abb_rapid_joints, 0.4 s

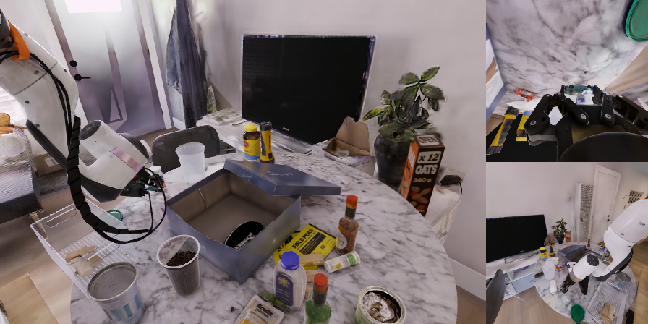R joints 56 48 -29 -115 -48 196 67, 546 380 58, 45 20 -87, -41 91 0, 71. Camera 160 -420 578, 66 59 -47, 64 -77 -7
MoveAbsJ [55.7,48.3,-28.7,-115.2,-48.1,196.0,66.8], vmax, fine, tool0;
g_MoveTo 70.8;

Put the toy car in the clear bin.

MoveAbsJ [38.6,22.2,-7.6,-130.6,-48.3,177.5,59.0], vmax, fine, tool0;
g_MoveTo 30.6;
